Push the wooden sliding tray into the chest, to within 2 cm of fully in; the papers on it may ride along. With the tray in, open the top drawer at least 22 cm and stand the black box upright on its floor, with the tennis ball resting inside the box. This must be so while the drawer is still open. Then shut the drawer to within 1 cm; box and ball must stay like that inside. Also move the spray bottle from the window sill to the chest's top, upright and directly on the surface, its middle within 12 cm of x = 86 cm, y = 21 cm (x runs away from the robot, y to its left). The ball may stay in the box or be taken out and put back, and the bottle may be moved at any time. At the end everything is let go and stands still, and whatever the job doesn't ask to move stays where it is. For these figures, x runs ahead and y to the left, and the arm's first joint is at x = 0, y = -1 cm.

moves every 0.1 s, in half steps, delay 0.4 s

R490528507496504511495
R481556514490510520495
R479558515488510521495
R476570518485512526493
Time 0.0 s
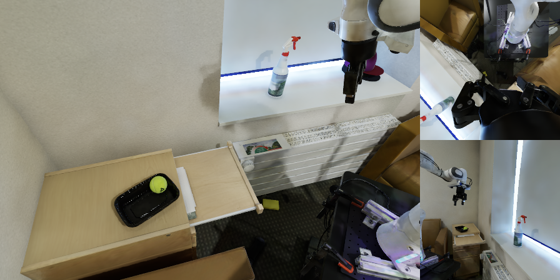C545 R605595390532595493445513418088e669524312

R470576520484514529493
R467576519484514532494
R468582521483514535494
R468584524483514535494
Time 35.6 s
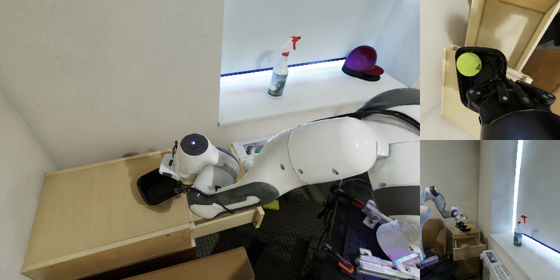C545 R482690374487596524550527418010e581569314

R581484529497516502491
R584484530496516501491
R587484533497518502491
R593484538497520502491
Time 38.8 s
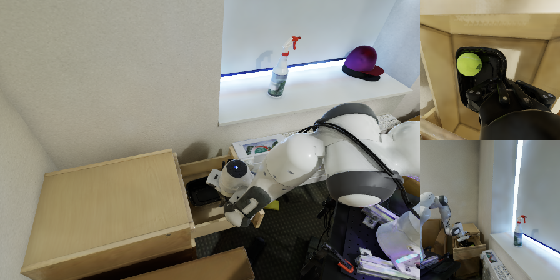C545 R519740392494597524530524408010e575589331

R501512512498508501523
R501512512500508500514
R502510509500506500505
R502508506
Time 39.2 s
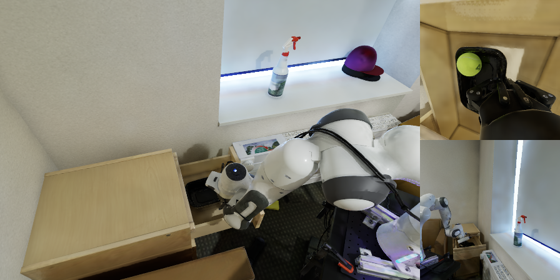C545 R518742393493597524529525408019e574593332

R502504503
hold
hold
R503496500
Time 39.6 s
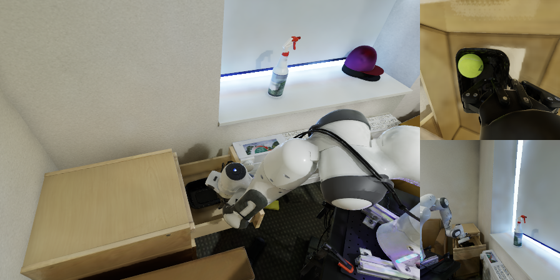C545 R518744394493597524527525407033e574594333

R503496498
R502498496
R503474490
R505450486
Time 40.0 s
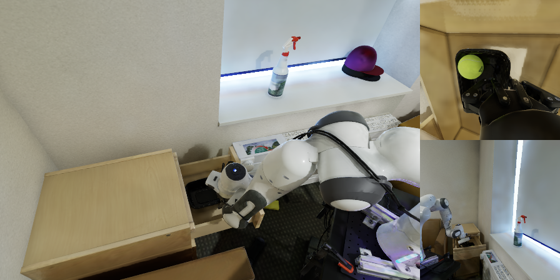C545 R518744395493597525526526407033e574595333

R510420483
R520396480
R535374484
R548360487
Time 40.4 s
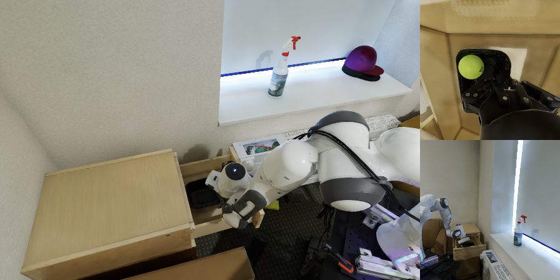C545 R517744395493597525526526407033e574594332

R558354487
R562352486
R563366484495498496500e561362492
R559382482495496496500e562378494
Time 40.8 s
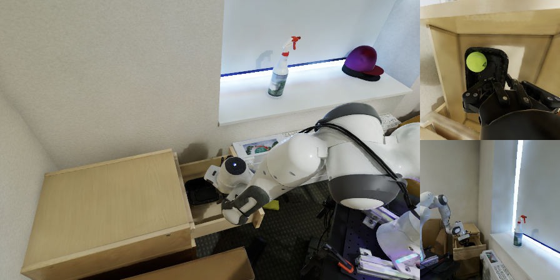C545 R516730395492596527525528407033e576583329

R550420480496494495500
R543452481496496495500
R533478481498496497500
R527492483499494496500
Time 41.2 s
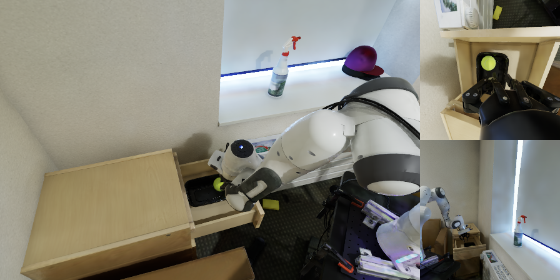C545 R520713396492596526523527407033e581569327

R522494486499494496500
R517492490500494497500
R511490492
R506490495
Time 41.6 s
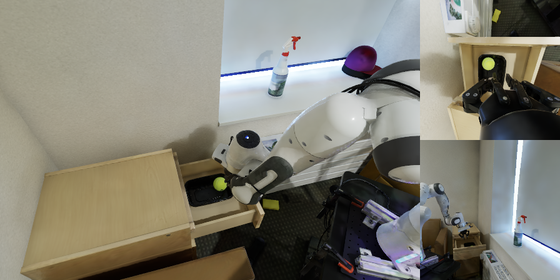C545 R524706395493597525523526406033e585561326

R502492496
R499496498
hold
R497502502
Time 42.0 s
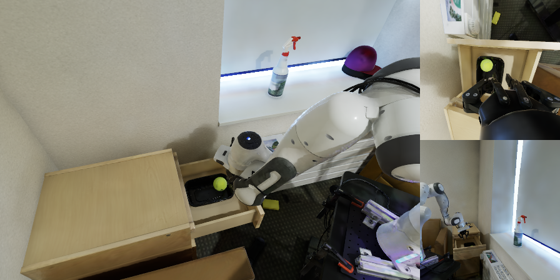C545 R526706394494597524526525407033e586560326

R497504502
R497504502
R497504502
R498504504
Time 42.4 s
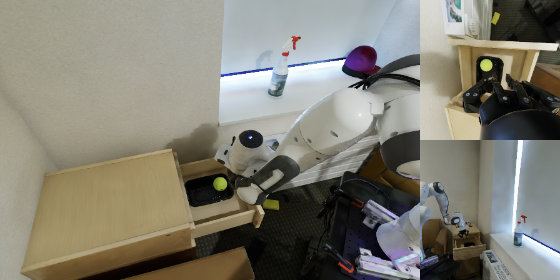C545 R526704393494597524526525407033e586559326

R498504504
R499504506
R499504506
R500504503
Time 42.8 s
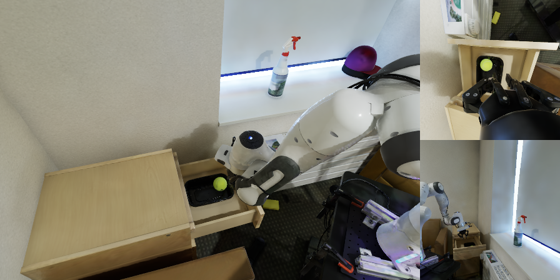C545 R526704393493597525526525407033e586559326

R500504503
R498504501
R498504501
R497502502
hold
R497500502
R496500501
R518502514493506508495
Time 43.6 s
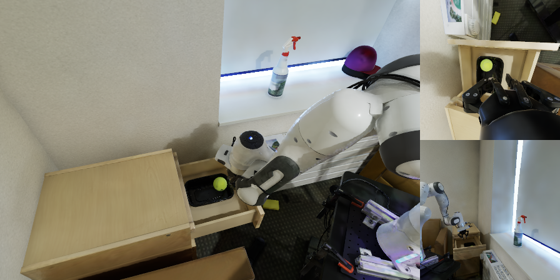C545 R526705394493597525526525407033e586559327

R541502525485512513495
R567502537477516519489
R588494545472518526493
R583482538473516525494
R584476533473516525493
R586476526473516525493
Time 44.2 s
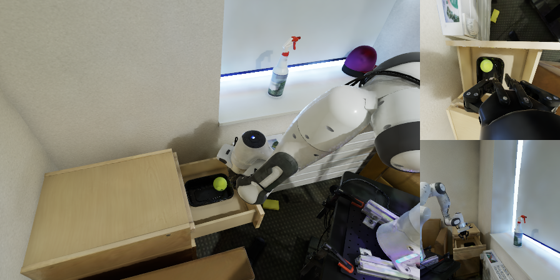C545 R529708397490597521520523405027e589559336

R578480515477514522493
R583492515475514523492
R586504516473516525494
R574512510478512521495
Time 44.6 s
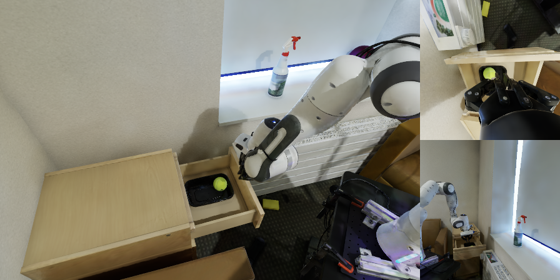C545 R540708405478597509507511401016e602556360

R565540507478514521500
R552566499477514522500
R536572488477512519500
R521590485477510519500
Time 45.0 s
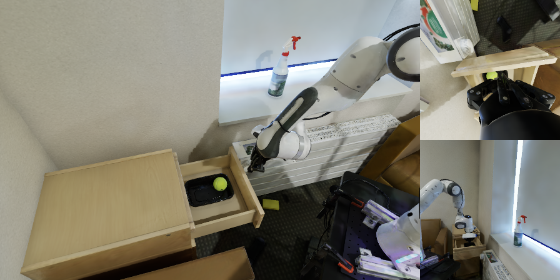C545 R552707411466594500497499400008e623557378

R507598485480510520500
R497604485481508519500
R491612484481508521500
R491616484481510521500e569656543
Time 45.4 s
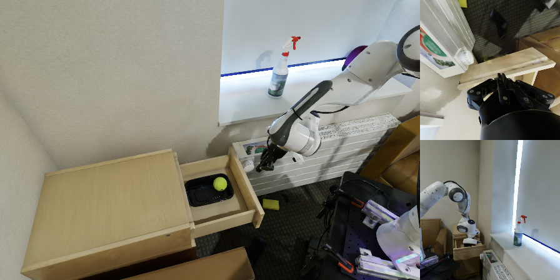C545 R560714414456590493489487402008e640566391

R489612486481510521500
R466588478483508520500
R440562470483506520500
R424532464487502517500
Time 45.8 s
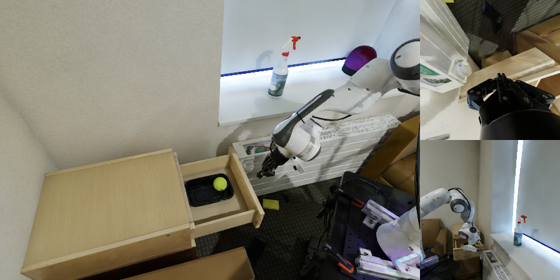C545 R562727414448585488483476404008e651583399

R421512461491498512500
R433504463495494506500
R445506463497494502500
R447512462497494500500
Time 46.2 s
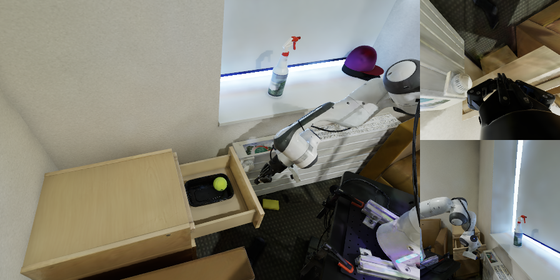C545 R558738414440579487478468408008e657598402

R443514457496494498500
R424516451495496496500
R404514444495496496500
R401514444496496498500
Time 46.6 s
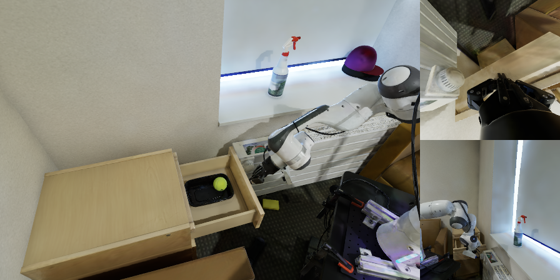C545 R549736412437576486480466408008e654603402

R393514442496496498500
R392514441496496498500
R393514442496498498500
R390514442496498498500
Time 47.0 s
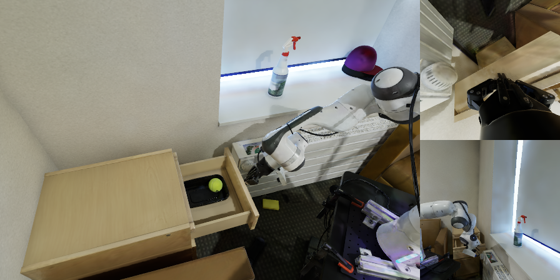C545 R542736411437576486480466408008e649604402

R389514440494498499500
R390516442494498499500
R389516440496498498500
R387516442496496498500
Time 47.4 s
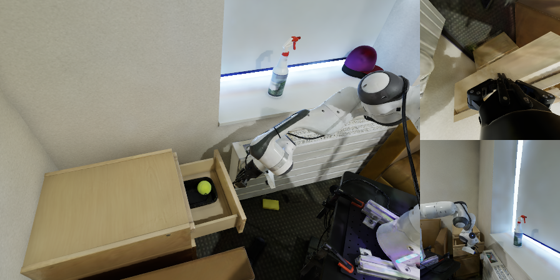C545 R528736407437576486481467408008e638606400

R390516442496496498500
R390516442495496496500
R390516442495496496500
R394516444495494496500e402516438
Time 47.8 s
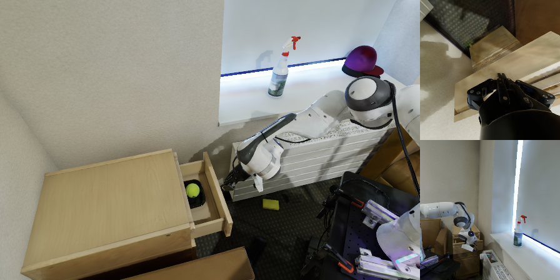C545 R513736403437576486480466408008e624608396

R402516445494494499500e412518438
R413516450494492499500
R428518454494492499500
R447518459494494499500
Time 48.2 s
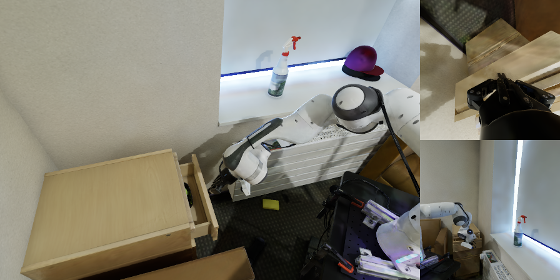C545 R500736399437577487479467408008e614609391

R457516462496494498500
R461516461495494496500
R464516462495494496500
R466514461495494496500
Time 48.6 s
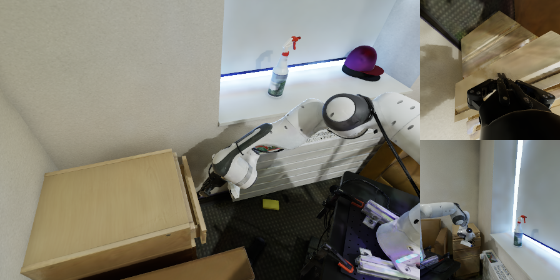C545 R488736396437576486479467408008e604611384

R469512458494494499500
R470510460494494499500
R473510460494494499500
R473510460494494499500
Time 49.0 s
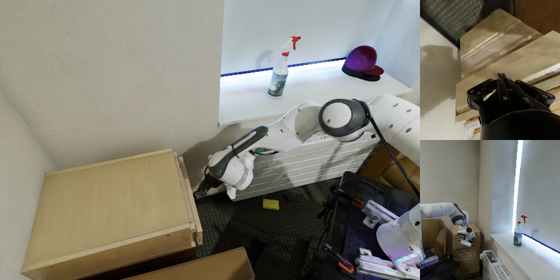C545 R485737396437577487479467408008e601612382

R473510460494492499500
R473510460495492496500
R476510461495492496500
R479510461495494496500
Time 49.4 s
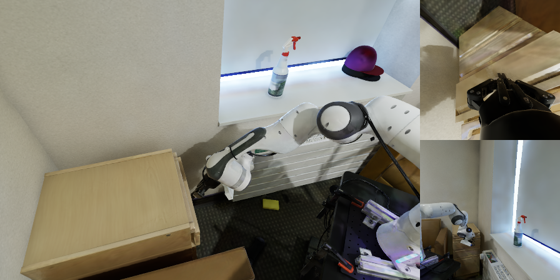C545 R483737395437576487479467408008e599613380

R481508461496494498500
R484508462494494499500
R487508462494494499500
R487508462494494499500
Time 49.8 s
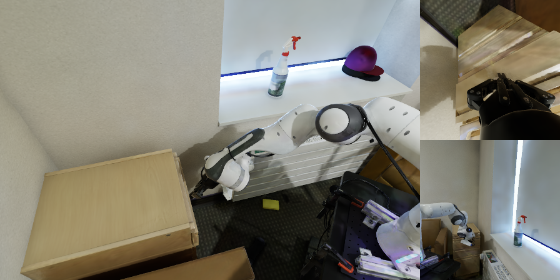C545 R482737395437577487479467408008e598613379

R488508464496492498500
R490506470499494498500
R494504482
R493498488
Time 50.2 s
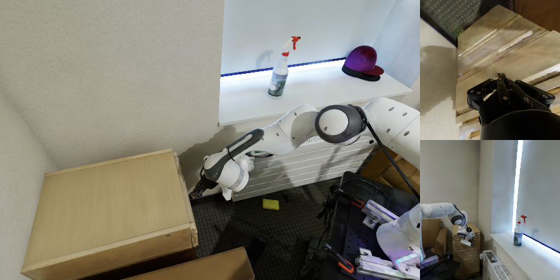C545 R481738394437576486479465409008e597613378

R494494492
R492494493
R492494493
R519480499490504503500
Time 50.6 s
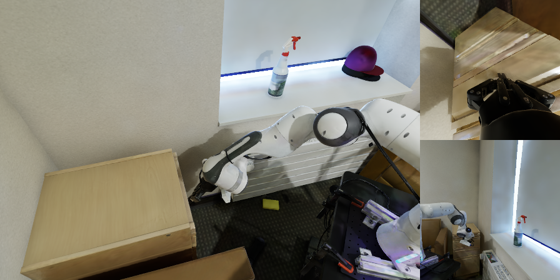C545 R481739391438577484480465408008e596613377

R545468507482508506500
R554464510481510504500
R578456522478512507500
R598452532475514506500
R609444534472516506500
R593450525480510503500
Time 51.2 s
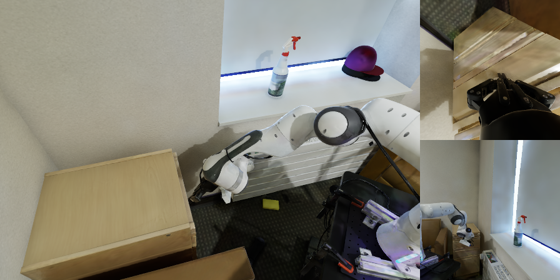C545 R481738391437575482477460411008e599613379

R592444524480510503500
R591440522478512504500
R595436527475514503500
R580446521481508504500
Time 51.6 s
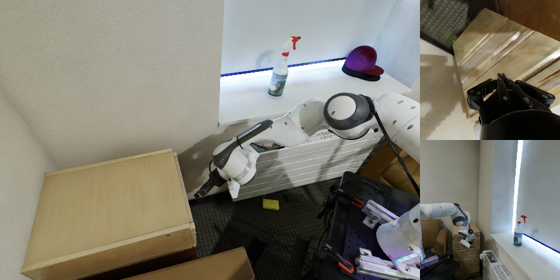C545 R491734397432570479471448420008e610611388

R583446528480510503500
R585444534477512502500
R590438541472516503500
R574448530478512501500
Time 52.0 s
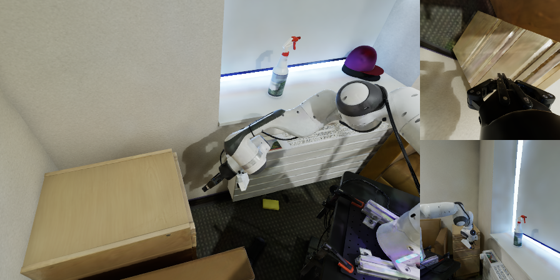C545 R500728402429566476467438429008e620607395

R578446535478514501500
R581444535476514501500
R585440541471516501500
R574452530477512499500
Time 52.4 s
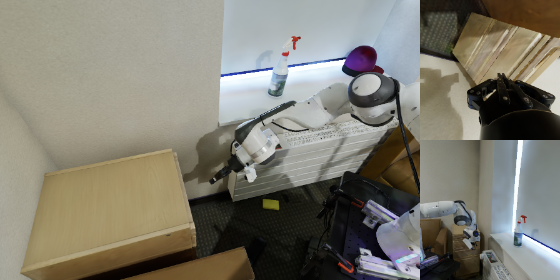C545 R508723408425561474464429439008e630604398

R579452533477514499500
R585454534476514498500
R590450541472516499500
R579460529478512497500
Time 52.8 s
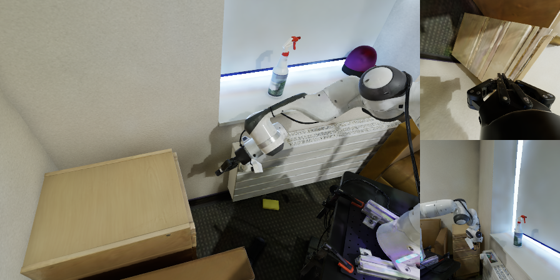C545 R514716416421555473462421451008e638600400

R583458531478512497500
R585456531473514497500
R592452537472516499500
R579462526478512497500
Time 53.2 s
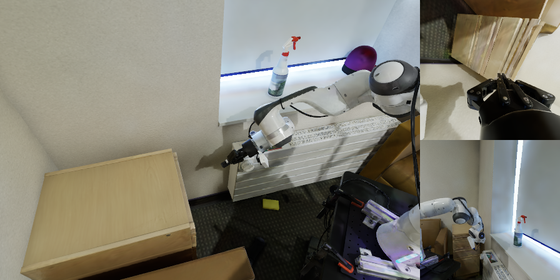C545 R520711422418550473461416462008e644597401

R583462528476514498500
R583460528473514497500
R591456535469516498500
R578464525478512497500
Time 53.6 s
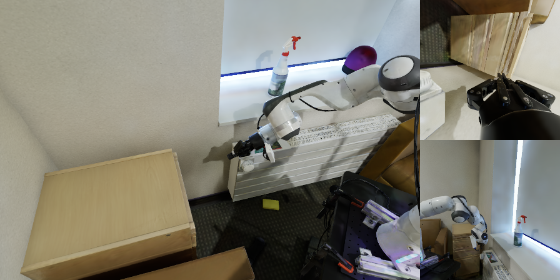C545 R528705431414544475461411477008e651593401

R580462528476514498500
R580460531473516497500
R586458536469518498500
R575468524476512498500
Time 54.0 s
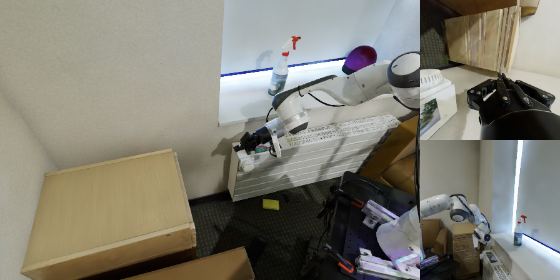C545 R536700437411539476462408490008e657590401

R579466529476514498500
R579464533472516499500
R585460541469518498500
R573470531476514498500
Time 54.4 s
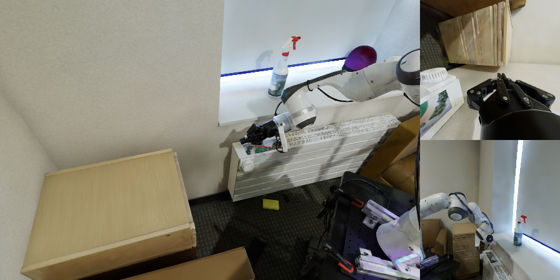C545 R543694444409535478464407504008e662587400

R575468534474514499506
R576466536472516499506
R582462544468518501505
R570472530476514498500
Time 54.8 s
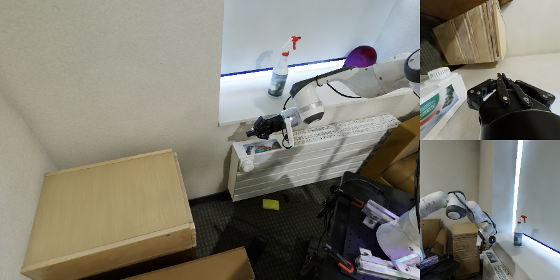C545 R551689451407530482466408518008e666585399

R573470531474516499505e527466485
R575468534472516499505
R583464541467518499500
R571472529473514497500
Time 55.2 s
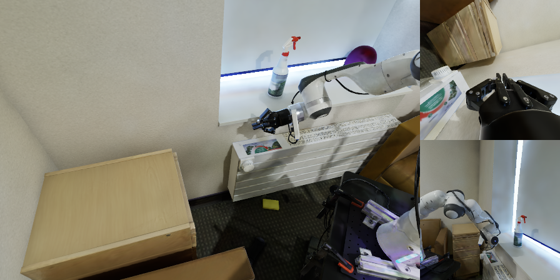C545 R558683459405526485471410531014e670583398

R575472531472516499506
R577470533470518500506
R583466541466520501505
R572476526474514499500
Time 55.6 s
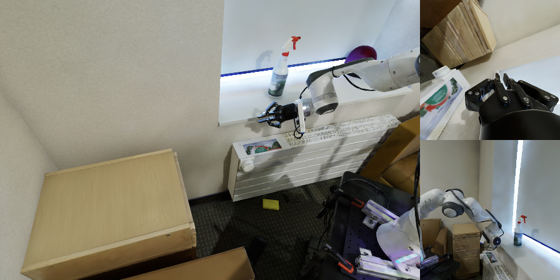C545 R565678466403523490475413543019e672581397

R574474530473514500507
R577472533470516500507
R583468541466520501506
R570478528472516499500
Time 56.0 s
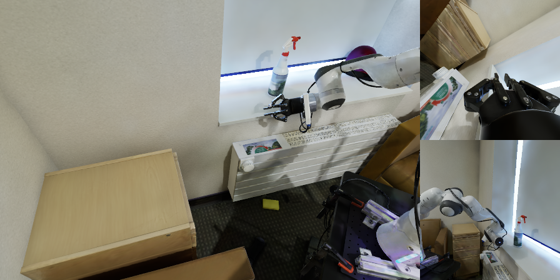C545 R572672473402519495481419555025e675579396

R573476528472516499509
R575474531468516501509
R584470540466520501507
R572480526473514500500
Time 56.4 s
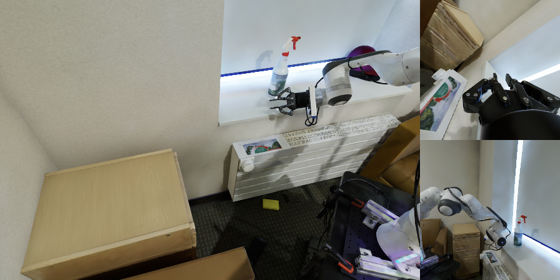C545 R579667481401517501488425565033e677578395

R576478529470516500509
R577478533468518501509e512474486
R583472541464520502509
R569482526472514499500
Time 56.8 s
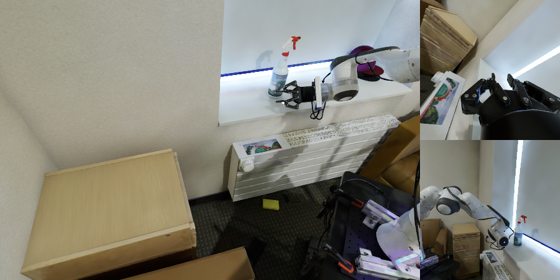C545 R586661488401515507495433574042e679577394

R570482528469514498509
R574480533467518499509
R583476541463520500509
R570486528470516500500
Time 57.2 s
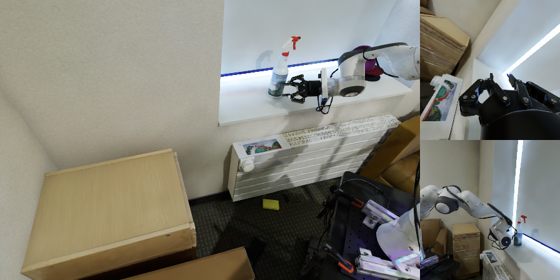C545 R594656495402513513503442582050e680575393

R574484530470516500509
R577482533467518502509
R585478541462522503508
R575486527471516501500
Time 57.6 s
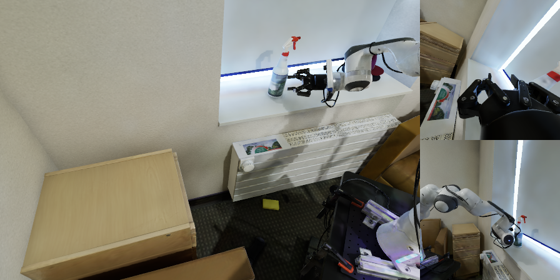C545 R600650502403513518510453588059e680574392

R575484531468518501509
R576484536465520503509
R580482541462522503508
R574486543462522503508
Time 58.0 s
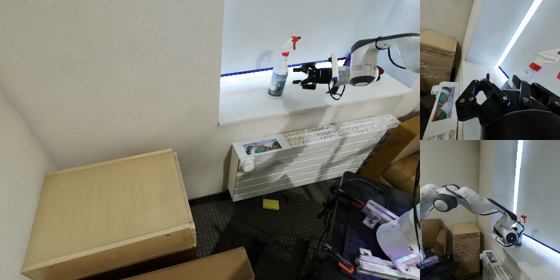C545 R607645510404514524518464591068e680573392

R564492540464522502507
R555500534467520499506
R547508530470520497500
R543514525474518495500
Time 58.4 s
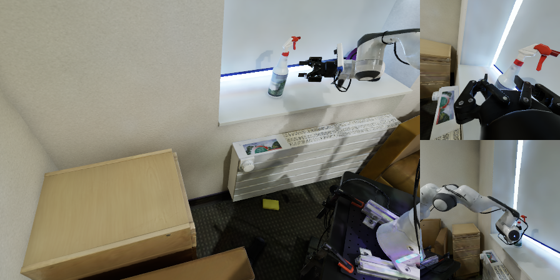C545 R614639516405514529526476594078e680573392

R535520521476518495500
R530522517476516495500
R526526515476516495500
R525526514476518495500
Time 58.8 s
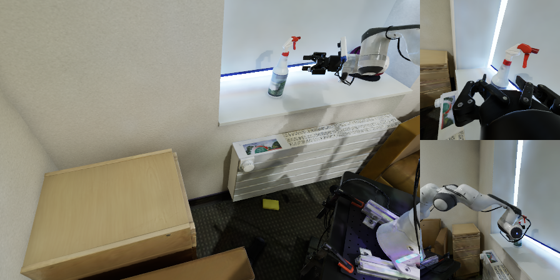C545 R616635521407514533531487594084e679573392

R526526515478518497500
R530526510481516494500
R535528507484514495500
R538528501487512492500
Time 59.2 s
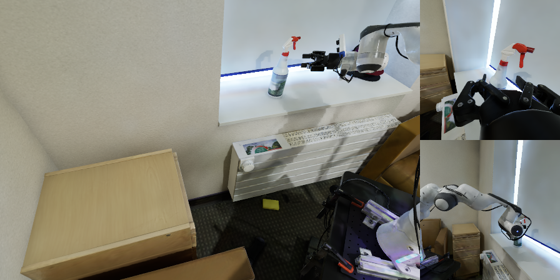C545 R615634524408516535535494594084e678573393

R542528499488510494500
R542528499490510493500
R542528499490510493500
R532524496491508494500
